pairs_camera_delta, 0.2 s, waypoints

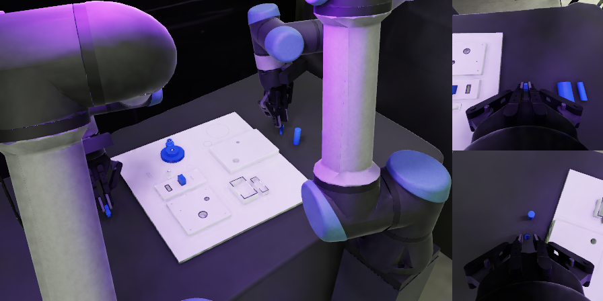R 146 -88 1301, 20 83 51, -62 51 -59, 25. L -272 115 1077, 25 93 26, -86 33 -39, 9. Camera 835, 0 -76 -65

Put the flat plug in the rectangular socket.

R: position x=+1 y=+0 z=+0 rotation rx=+0.3 ry=-0.2 rz=+0.1 grip=-1 | L: position x=+1 y=-7 z=-5 rotation rx=+0.5 ry=-0.2 rz=+0.1 grip=-8
